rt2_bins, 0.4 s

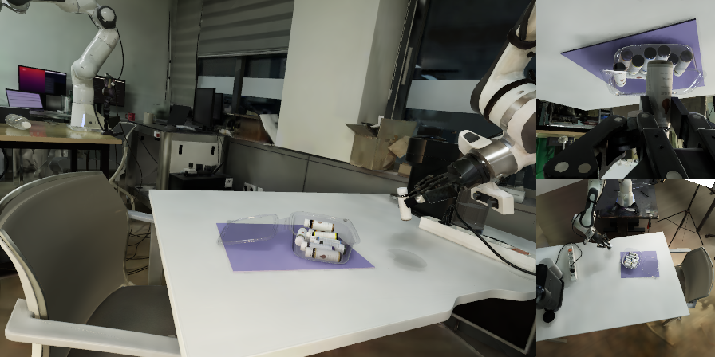R 570 -143 152, 32 72 -61, -91 41 0, 23. Camera -5 384 302, 94 -29 -20, -26 -96 13

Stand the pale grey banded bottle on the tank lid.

0 125 118 99 164 113 124 255
